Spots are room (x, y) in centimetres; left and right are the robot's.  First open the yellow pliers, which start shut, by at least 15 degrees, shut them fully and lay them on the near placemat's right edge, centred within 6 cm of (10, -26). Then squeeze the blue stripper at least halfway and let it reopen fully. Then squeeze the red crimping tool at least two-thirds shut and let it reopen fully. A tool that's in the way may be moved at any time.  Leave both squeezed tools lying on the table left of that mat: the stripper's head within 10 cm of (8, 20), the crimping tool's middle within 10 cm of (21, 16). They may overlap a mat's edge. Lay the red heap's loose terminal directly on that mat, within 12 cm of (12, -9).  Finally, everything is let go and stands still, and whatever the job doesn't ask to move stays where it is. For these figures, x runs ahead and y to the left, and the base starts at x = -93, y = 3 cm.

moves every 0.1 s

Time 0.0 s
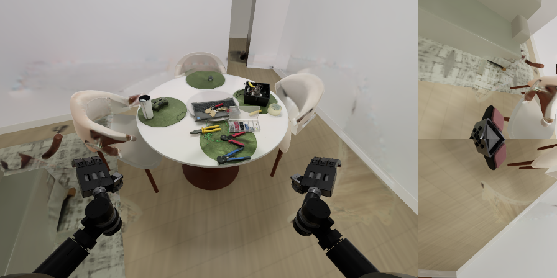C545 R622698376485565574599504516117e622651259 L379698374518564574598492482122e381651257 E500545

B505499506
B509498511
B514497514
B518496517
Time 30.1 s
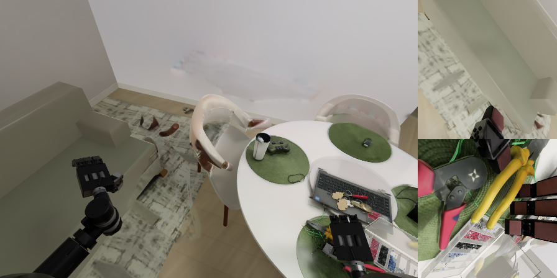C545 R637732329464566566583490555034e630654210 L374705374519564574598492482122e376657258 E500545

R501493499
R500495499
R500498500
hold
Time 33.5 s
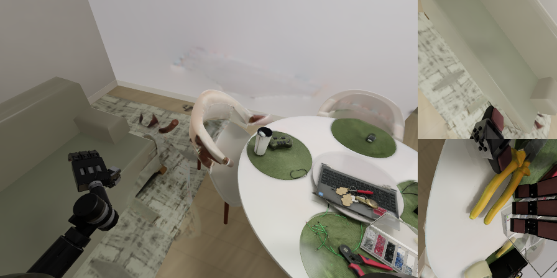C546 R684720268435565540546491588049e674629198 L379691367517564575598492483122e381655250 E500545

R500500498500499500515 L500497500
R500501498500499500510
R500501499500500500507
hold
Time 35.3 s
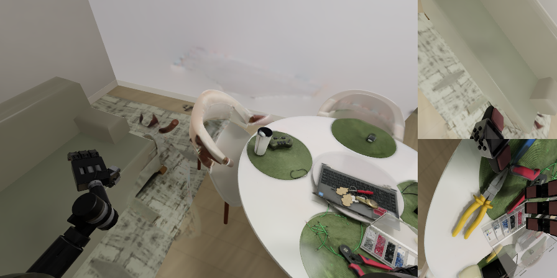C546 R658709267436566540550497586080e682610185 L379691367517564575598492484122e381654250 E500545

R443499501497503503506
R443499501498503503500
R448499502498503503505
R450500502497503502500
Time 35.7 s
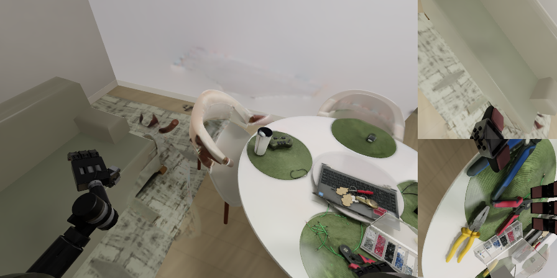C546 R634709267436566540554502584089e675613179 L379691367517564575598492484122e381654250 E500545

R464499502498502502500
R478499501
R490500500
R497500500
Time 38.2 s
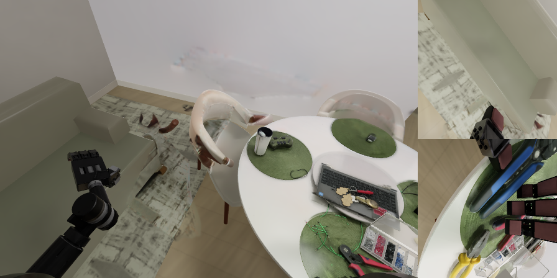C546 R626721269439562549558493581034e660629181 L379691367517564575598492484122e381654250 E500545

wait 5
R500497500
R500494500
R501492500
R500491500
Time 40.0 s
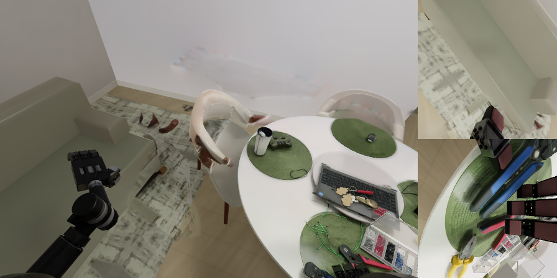C546 R619717280448563557570493571034e649633180 L379691367517564575598492484122e381654250 E500545

R470499540501515501500
R469499541500515501500
R468499542500516501500
R469499541501516501500
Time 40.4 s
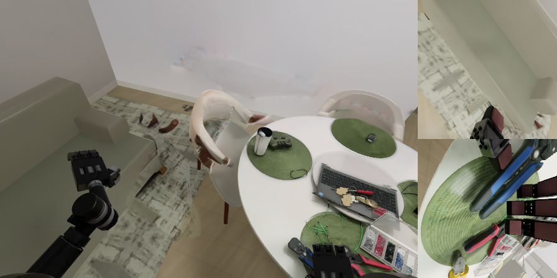C546 R606717297463563568584492553034e625644186 L379691367517564575598492484122e381654250 E500545

R468499542501516502500e441522535
R469500540500515501500e445518540
R471500539501513501500
R477503530501510501500
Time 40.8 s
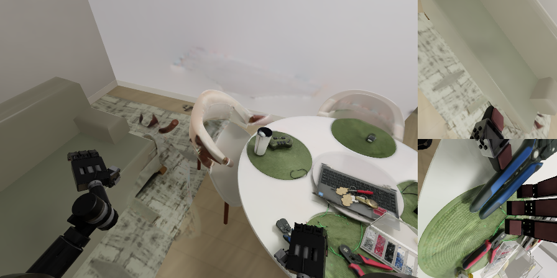C546 R594717313478562575594493534034e602651202 L379691367517564575598492484122e381655250 E500545

R483505521500507501500
R491507511500504500500
R497508505
R499506501
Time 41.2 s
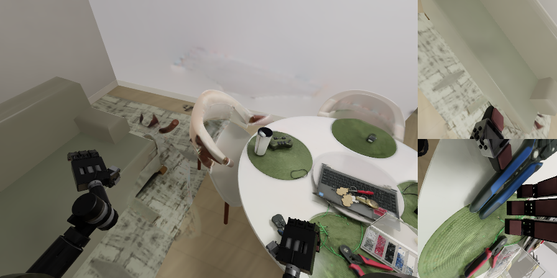C546 R591720317482562576596493529034e595652210 L379691367517564575598492484122e381655250 E500545

R498503500
R498502500500499500515
R497501499500499500515
R497500498500499501518
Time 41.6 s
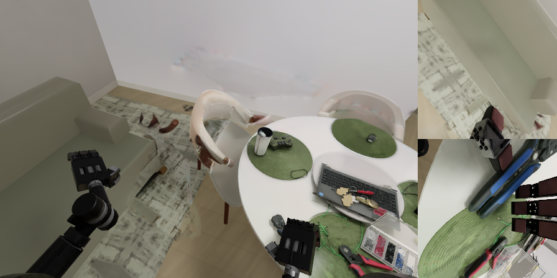C546 R590721317481562576595493530054e594652210 L379691367517564575598492484122e381655250 E500545

R497500498499499501514
R497499498498499502518
R496499498497500504513
R497500497497500505515
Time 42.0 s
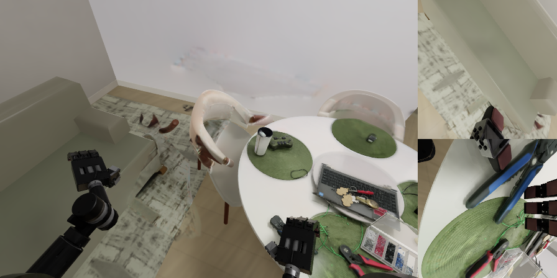C546 R588720316477564574595498531081e595651207 L379691367517564575598492484122e381654250 E500545

R497500498497500505510e507500493
R498500498498500504507e507501496
R498499500499500502500
hold
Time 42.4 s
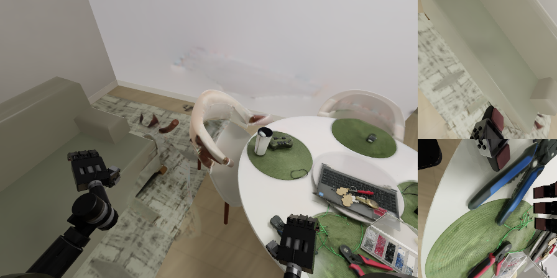C546 R587720315475565572595503531091e597651205 L379691367517564575598492484122e381654250 E500545

hold
hold
hold
R500495500
R500489500
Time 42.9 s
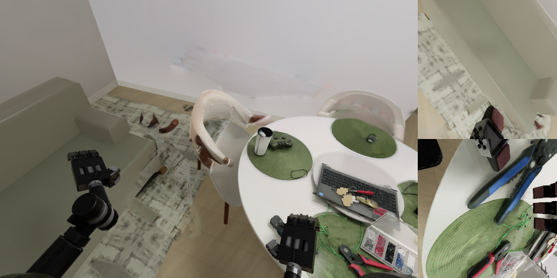C546 R587718315475565572595503531091e597651204 L379691367517564575598492484122e381654250 E500545

R505482497
R510477495
R526484488
R539492482500500501500
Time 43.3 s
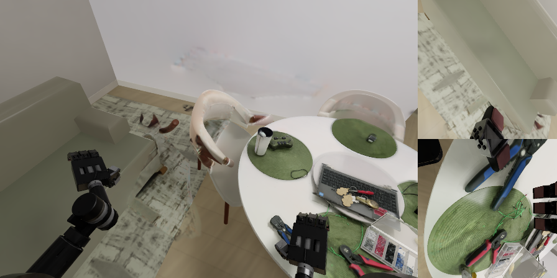C546 R595711312474565572595504531091e602648196 L379691367517564575598492484122e381654250 E500545

R548497478
R553501476
R555502476499500500500
R555501476e548487479
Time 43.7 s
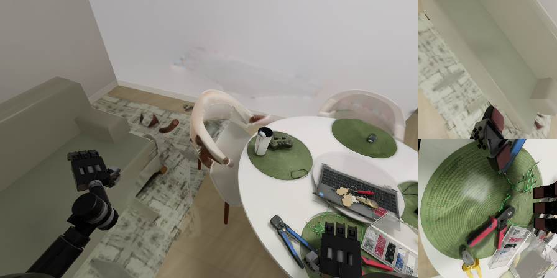C546 R617711303473565571595505531091e619644185 L379691367517564575598492484122e381654250 E500545

R554501476499500500500e549485481
R553501477
R552500477
R550501478499500500500
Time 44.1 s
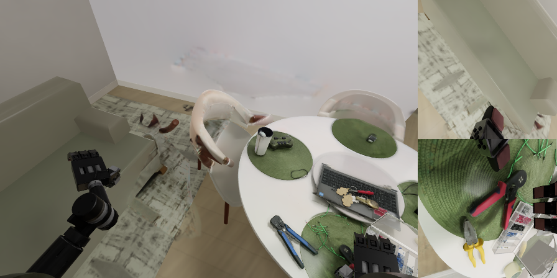C546 R640711294473565571595506531091e637637179 L379691367517564575598492484122e381654250 E500545

R536501484
R523500490
R510500495
R503500499
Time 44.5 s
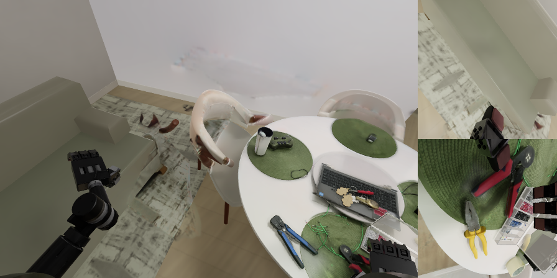C546 R648711290473566570595506531091e644632177 L379691367517564575598492484122e381654250 E500545

hold
hold
R499504499498498499500
R499507499496497498500
R499510499496498498500
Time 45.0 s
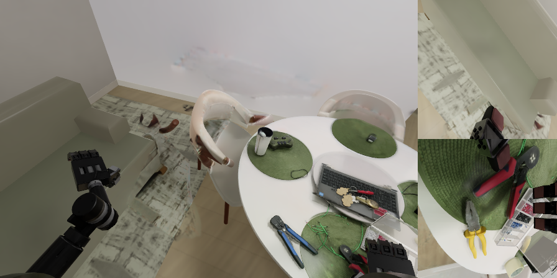C546 R648713290472569567594506533091e644633177 L379691367517564575598492484122e381654250 E500545

R500512499498499498500
R500513500
R499512501
R500510500
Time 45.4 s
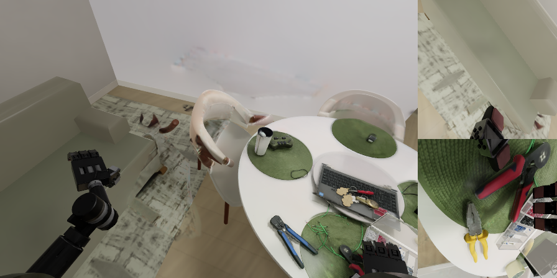C546 R648718290473570566594505533091e643635179 L379691367517564575598492484122e381654250 E500545

R501508500501501499500
R501505500504502498493
R501503500505503498493
R501503499505504497493
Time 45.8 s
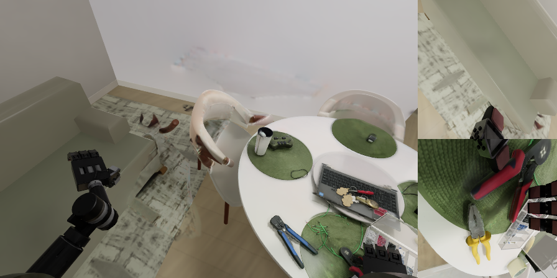C546 R649719289478567571595500530080e641638182 L379691367517564575598492484122e381654250 E500545

R501503499506504497492
R501503499505504498491
R502503500505505499490
R501503499505506500492
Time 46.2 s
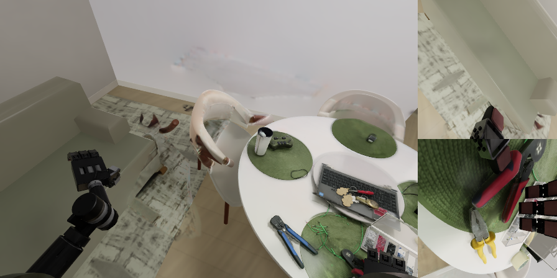C546 R650720289485560578597496522062e636641185 L379691367517564575598492484122e381654250 E500545

R501502499505505500490
R500502500503504500490
R500502500501502500487
R500501500501502501491
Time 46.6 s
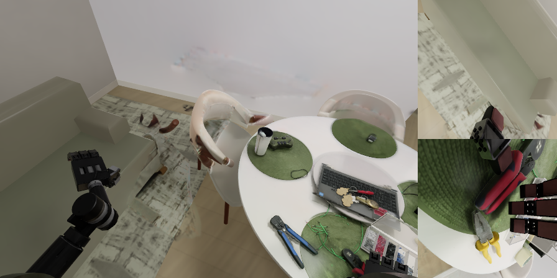C546 R650721289489557581598495517039e632643187 L379691367517564575598492484122e381654250 E500545

R500501500501502500489
hold
R500501500
R500496500
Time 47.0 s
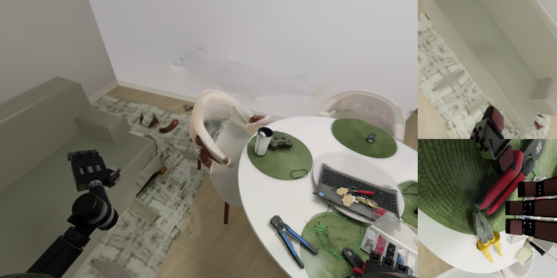C546 R650720289490556582599495516034e632644187 L379691367517564575598492484122e381654250 E500545

R500492500
R501491499
R501492499
R500496500
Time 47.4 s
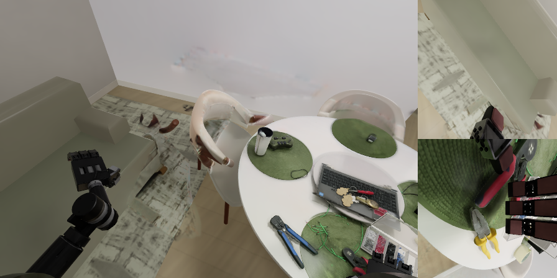C546 R650717289490556582599495516034e633642185 L379691367517564575598492484122e381654250 E500545

hold
hold
hold
R500497500
R500494500
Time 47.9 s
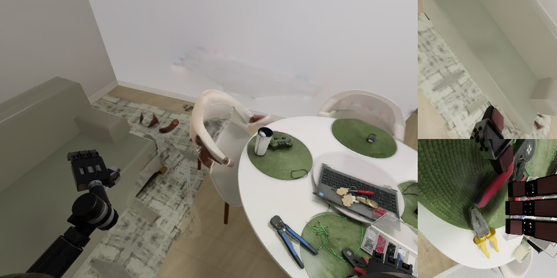C546 R650716289490556582599495516034e633642184 L379691367517564575598492484122e381654250 E500545

R500493500499499501507
R500494501499498502507
R500497502499497502515
R500499502498496502514
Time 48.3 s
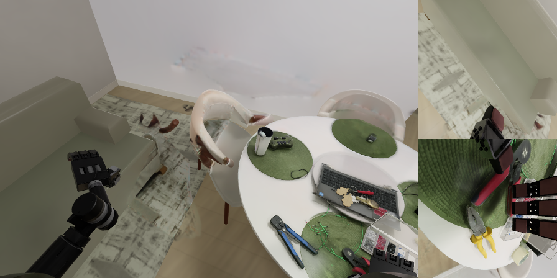C546 R650714289485558580598498519053e636639182 L379691367517564575598492484122e381654250 E500545

R500499502498496502517
R500499502499497502512
R500500502499496503517
R500500502498496503513
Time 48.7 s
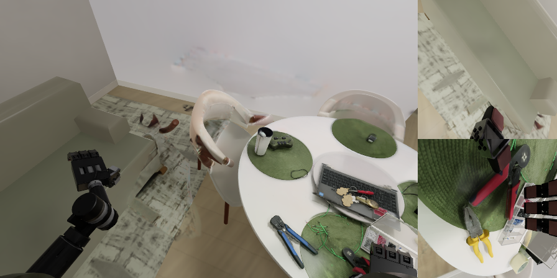C546 R649714290478559578597503525079e640637181 L379691367517564575598492484122e381654250 E500545

R500500501499498501509
R500500501500498501505
hold
hold
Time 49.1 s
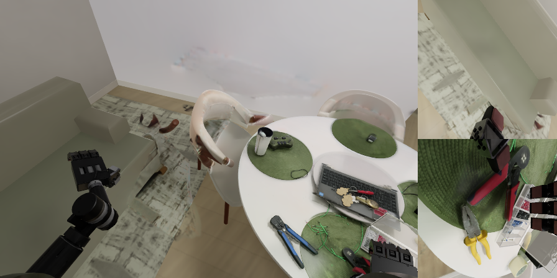C546 R650713291476559577596504527087e642636181 L379691367517564575598492484122e381654250 E500545

hold
hold
R500504500
R500508500499501500500
R499512499
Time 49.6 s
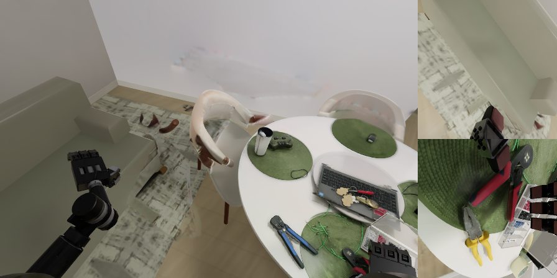C546 R650716291476560577596504527087e642637181 L379691367517564575598492484122e381654250 E500545

R499515499
R499513500
R500509501501501500500
R501506501503501500494
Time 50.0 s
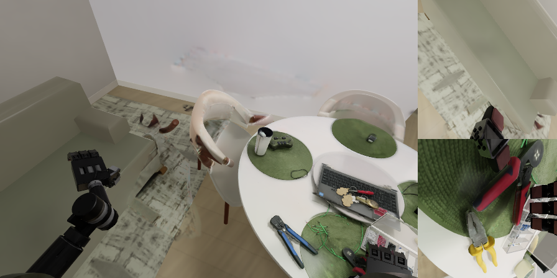C546 R650720290477558578597504526083e640640184 L379691367517564575598492484122e381654250 E500545

R501504501504501500494
R501503500505501500495
R502502500507501501494
R502502500508501503494
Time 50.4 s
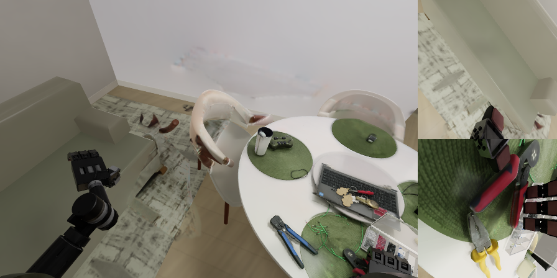C546 R650721291477550584597504524071e638642187 L379691367517564575598492484122e381654250 E500545

R501502500508501503494
R501502500507501503492
R501502500506501503491
R500502500505501501489
